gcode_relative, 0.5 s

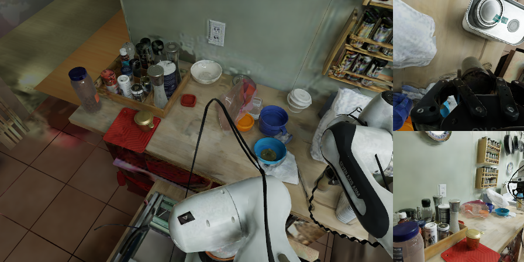R 323 -238 126, -2 0 -100, -97 -24 2, 49. Camera -193 -16 878, 53 25 -81, 43 -90 0

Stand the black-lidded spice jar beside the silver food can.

G91 G1 X-1.4 Y-3.7 Z-21.2 A0.0 B0.0 C0.0 S27.8
